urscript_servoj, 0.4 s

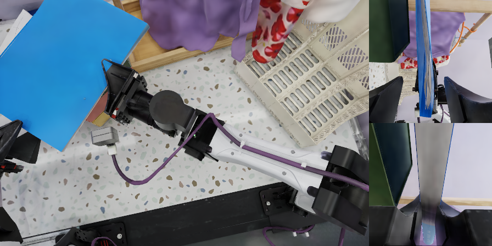R joints 52 103 70 33 1 -90, 380 116 285, 63 77 -2, 1 1 100, 17. L joints 33 54 32 18 63 -88, 289 290 285, 87 -50 -3, 4 1 100, 62. Camera 147 -4 758, 18 -3 -98, -21 -98 0
servoj([0.9019, 1.8064, 1.2239, 0.5744, 0.0174, -1.5762]) # right
rq_move(206) # right
servoj([0.5823, 0.9434, 0.5551, 0.3208, 1.1017, -1.5329]) # left
rq_move(72) # left

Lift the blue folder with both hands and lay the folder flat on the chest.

servoj([0.9035, 1.8027, 1.2281, 0.5691, 0.0160, -1.5768]) # right
rq_move(255) # right
servoj([0.4977, 0.9580, 0.5443, 0.4043, 0.9949, -1.5816]) # left
rq_move(74) # left
